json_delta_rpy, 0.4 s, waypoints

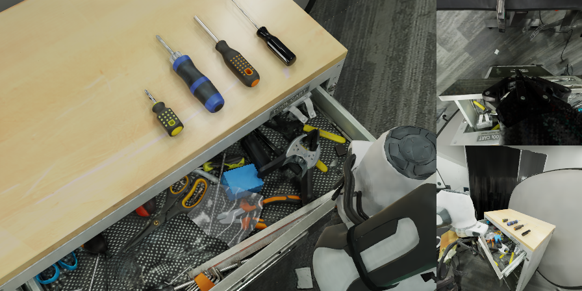R 348 -56 -85, 8 0 -100, -1 100 0, 1. Camera 228 276 767, 39 -29 -87, -60 -80 0

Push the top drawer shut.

{"arm": {"position": {"x": 54.9, "y": 0.2, "z": 1.6}, "rotation": {"roll": 0.1, "pitch": -5.6, "yaw": 0.0}, "grip": 0.00}}
